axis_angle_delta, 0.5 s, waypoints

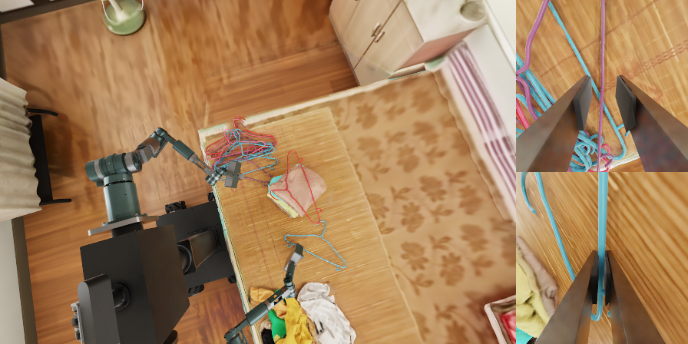R 590 -157 18, 42 36 -83, -55 -63 -55, 5. L 370 345 76, 26 -3 -97, -46 -89 -10, 25. Camera 425 119 1401, 5 17 -99, 96 -28 0

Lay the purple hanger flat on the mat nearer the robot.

right position: 0.2 0.2 -0.1; rotation: 0.19 0.89 -0.42 0.3; gripper: 0.0
left gripper: 2.6
